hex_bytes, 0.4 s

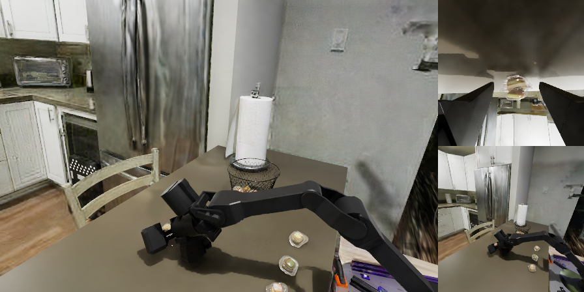R -111 477 601, -51 62 59, -75 0 -66, 64. Camera 496, 2 35 94, 100 -6 0

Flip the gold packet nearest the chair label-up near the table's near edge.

8088037F97FF7DD7EF53F
